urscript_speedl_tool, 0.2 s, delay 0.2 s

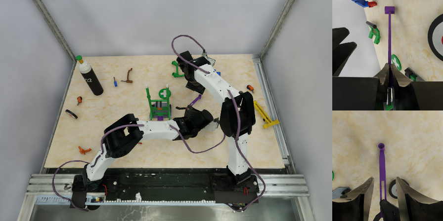R 127 813 573, 35 84 41, 83 -7 -56, 36. L 86 861 500, 25 49 83, -15 87 -47, 5. Camera 946, -3 87 49, 100 4 0

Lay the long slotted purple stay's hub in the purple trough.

speedl(in_tool([0.000, 0.000, 0.000, 0.00, 0.00, 0.00]), a=5) # right
rq_move(149) # right
speedl(in_tool([-0.052, 0.033, -0.102, 0.10, -0.07, -0.70]), a=5) # left
rq_move(255) # left
